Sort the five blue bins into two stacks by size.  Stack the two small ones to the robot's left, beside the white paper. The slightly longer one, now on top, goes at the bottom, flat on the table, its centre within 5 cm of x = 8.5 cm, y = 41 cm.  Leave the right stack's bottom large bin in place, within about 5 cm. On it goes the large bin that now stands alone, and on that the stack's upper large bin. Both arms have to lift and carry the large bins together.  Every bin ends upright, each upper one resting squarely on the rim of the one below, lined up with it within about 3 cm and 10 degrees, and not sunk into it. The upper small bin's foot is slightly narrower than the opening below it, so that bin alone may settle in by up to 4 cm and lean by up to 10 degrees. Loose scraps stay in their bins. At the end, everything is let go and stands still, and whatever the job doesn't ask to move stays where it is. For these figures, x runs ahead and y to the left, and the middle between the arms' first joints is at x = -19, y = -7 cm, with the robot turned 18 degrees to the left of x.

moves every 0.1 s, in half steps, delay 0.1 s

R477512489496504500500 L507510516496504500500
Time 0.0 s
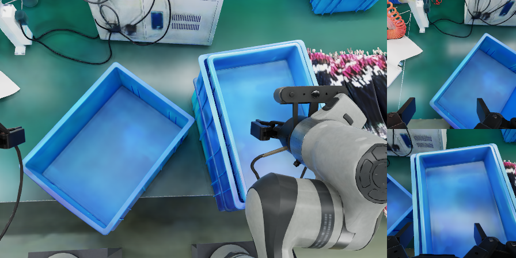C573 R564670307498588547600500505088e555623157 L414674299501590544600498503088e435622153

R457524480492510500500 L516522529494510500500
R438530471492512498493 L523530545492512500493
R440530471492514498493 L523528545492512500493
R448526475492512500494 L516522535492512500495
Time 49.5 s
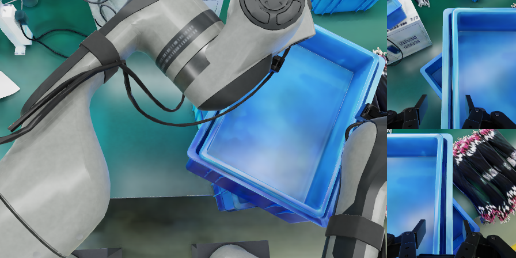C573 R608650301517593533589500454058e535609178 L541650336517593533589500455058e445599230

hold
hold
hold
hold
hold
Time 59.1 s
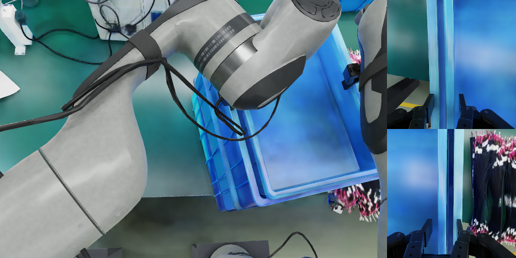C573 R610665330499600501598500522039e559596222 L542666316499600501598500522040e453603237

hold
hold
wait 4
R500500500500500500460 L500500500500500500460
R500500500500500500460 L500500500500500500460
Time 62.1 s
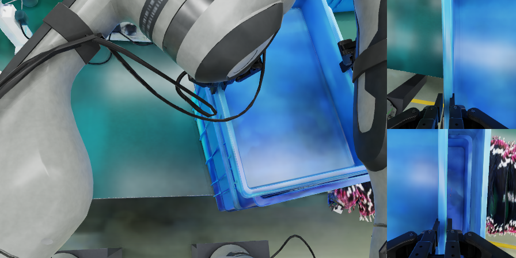C573 R591641328500600500598500521013e556596219 L523642315500600500598501521013e445600231

R429498492500502500490 L430498494502502498490
R429498492 L430498496
R429498492 L430498494
R429498492502502502490 L429494492500502500490
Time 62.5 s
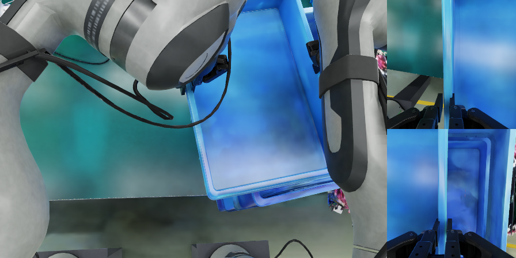C573 R576641327500600499598500520013e554596214 L509643314500600500598500521013e438597222

R429498490 L430496494
R429498492 L430496494
R430498494500502500490 L430496494500502498490
R429498492 L430496494
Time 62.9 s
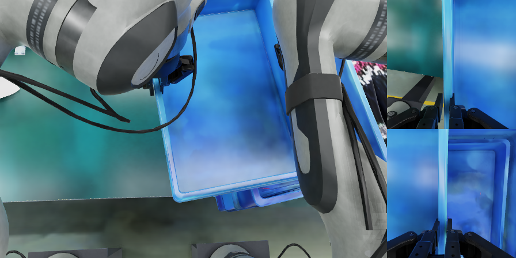C573 R562641325500600500598500520013e552596211 L494643313500600500598500520013e433596215

R431498492 L432496494
R431498492 L431496492
R429498492502502500490 L430496494502502500490
R429498492 L430496494
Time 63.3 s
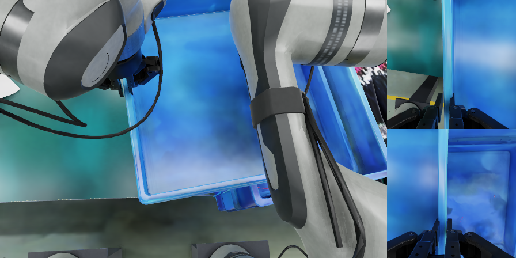C573 R548642324500600499598500519013e550596209 L480643312500600499598500519013e429596208

R429502492 L430498494
R429504492500502500490 L430500494502502500490
R430506494 L430502496
R432510494502502500490 L432506496
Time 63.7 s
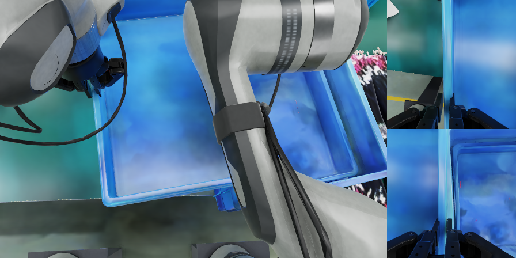C573 R533643322500600499598500518013e549597208 L465644311500600499598500518013e426596202

R432516494 L434510496
R434518494500502502490 L434514496502502500490
R434520494 L434516496
R436524494500502502490 L436520496
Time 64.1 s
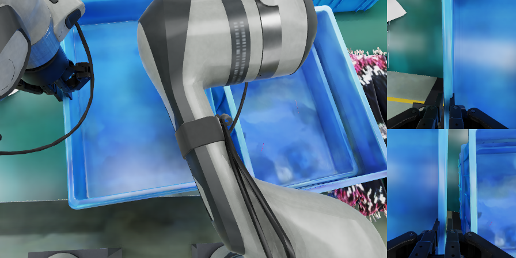C573 R520646321500600500599500517013e548597208 L452648310500600499599500517013e423597197

R436528496 L436524496502502500490
R440532495 L440528497
R440536495502502500490 L442532497
R442538495 L444534497
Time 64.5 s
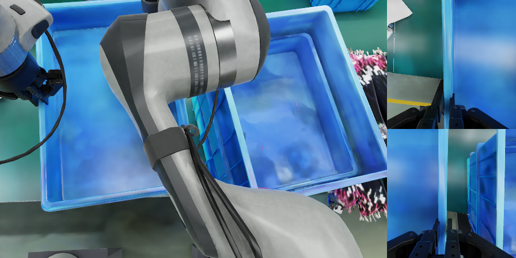C573 R507653320500600500599500516013e547597209 L439654309500600500599500516013e421599193

R444542495e503498510 L444538495502502500490
R448544495e503498514 L448540497
R452546497 L452542499
R454548497500502500490 L454544499
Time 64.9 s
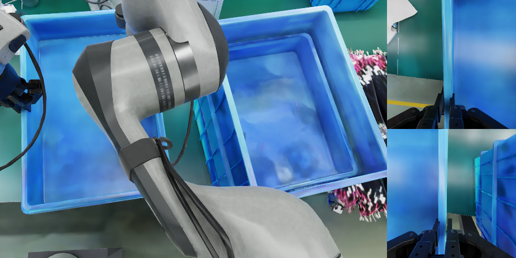C573 R496662319500600500599500516013e546596211 L428664308500600499599500516013e420599190

R452550497 L454546497
R454552497 L454548497
R456552497 L456546499502502500490
R456550497 L456546499
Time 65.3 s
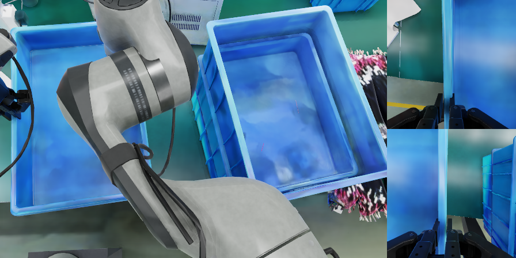C573 R487673318500600499599500515013e545596214 L419675308500600499599500515013e419600189

R456550497 L456546499
R456552499502502500490 L456548501
R458552498 L456548503
R456552499 L456548501
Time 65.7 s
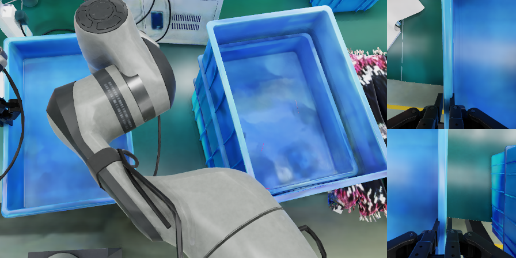C573 R478684317500600500599500515013e544596219 L410686307500600500599500515013e419600189

R456552499 L456548501502502500490
R456552499 L454548501
R456552499 L456548501
R458552498500502500490 L456548503
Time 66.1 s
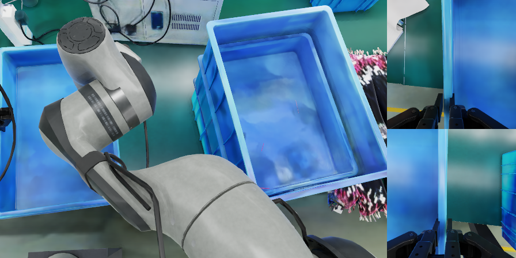C573 R469696316500600500599500514013e542597226 L401698306500600500599500514013e419599192

R458552498 L456548503
R456552499 L454548503
R456552499 L454548501
R456552499 L454548503502502500490
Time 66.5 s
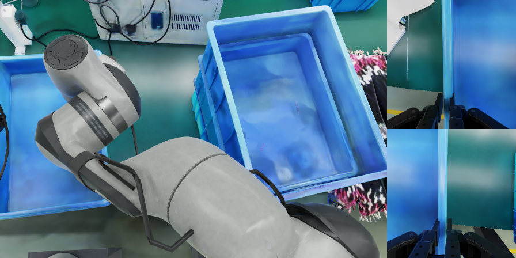C573 R460707315500600499599500514013e539599235 L392709306500600500599500514013e418598198

R458550498 L454546503
R456552499502502500490 L454546503
R456552501 L454548503
R458552500 L456548503
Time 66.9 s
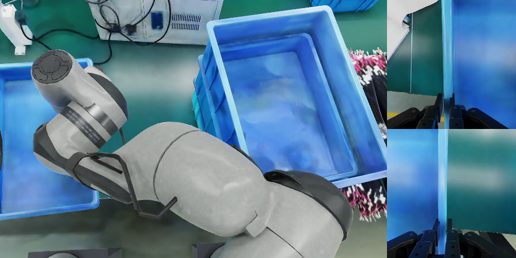C573 R451718314500600500599500513013e536602245 L383720305500600500599500513013e418597206

R458552500 L454548505500502500490
R458550500500502500490 L454548505
R458550500 L454548505
R460552502 L458552504
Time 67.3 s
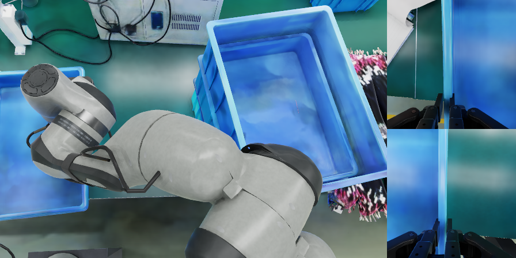C573 R442730313500600499599500512013e531608255 L374732304500600499599500512013e417597218

R462556502 L460554506
R464556500 L462554504
R470558502 L466556506
R476560503502502500490 L472558508
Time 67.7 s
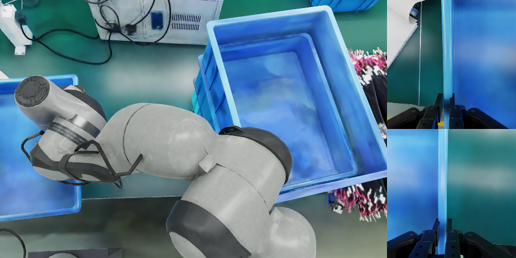C573 R435742312500600499599500512013e525615263 L367744304500600499599500512013e418599234

R478562503 L474560507
R484564505 L480562509
R490560505 L486560509
R494556504 L490554509
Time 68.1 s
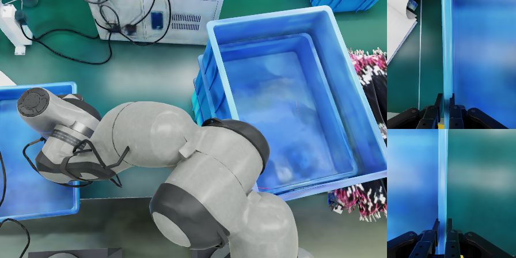C573 R431756311500600500599500512013e520623268 L363758304500600499599500512013e419605249

R494538504 L490534509
R496526506 L493524510
R500522506 L497522510
R500526502 L496526506
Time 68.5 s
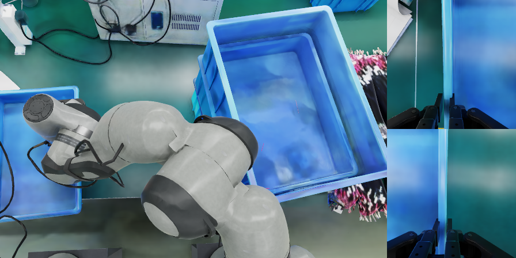C573 R431764312500600500599500512013e517628271 L363766304500600499599500512013e417610257

R498522504 L494520506
R498514504 L494510508
R498506504 L494504508
R498508504 L494506508
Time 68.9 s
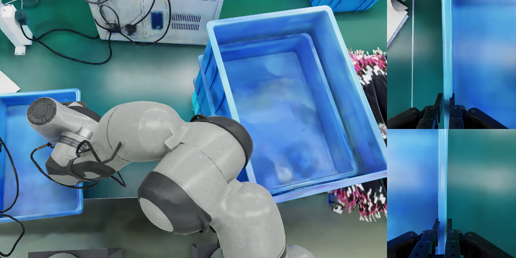C573 R431769312500600500599500512013e515630273 L363771304500600499599500512013e415613260

R500510504 L494508508
R498510504 L494508508
R498508504 L494506506
R500506504 L494504508
